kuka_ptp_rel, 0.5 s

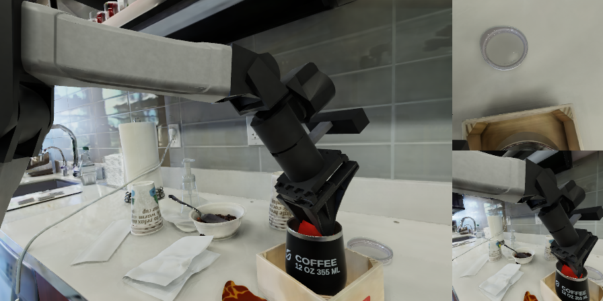R joints -22 112 105 -48 0 0, 440 -177 110, 54 -22 -81, -38 -92 0, 32. Camera 118 -324 272, 69 72 -9, 72 -69 -7

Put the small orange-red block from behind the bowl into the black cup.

PTP_REL {A1 -0.18, A2 -0.11, A3 0.04, A4 0.02, A5 -0.11, A6 -0.15}
GRIP(47.6)
